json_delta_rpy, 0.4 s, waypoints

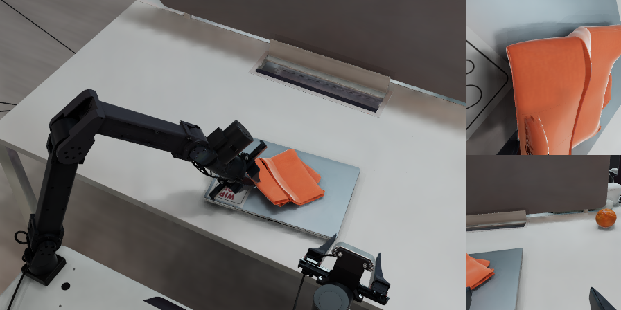R 246 -293 168, 100 5 -1, 5 -99 -11, 88. L 389 -9 63, 51 -33 -80, 67 -43 61, 10. Camera -449 -400 1157, 60 32 -74, 47 -88 0

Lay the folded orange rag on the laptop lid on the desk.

{"right": {"position": {"x": 0.0, "y": 0.0, "z": 0.1}}, "left": {"position": {"x": -5.0, "y": 2.6, "z": -15.7}, "rotation": {"roll": 0.5, "pitch": 1.5, "yaw": -0.5}, "grip": 0.00}}
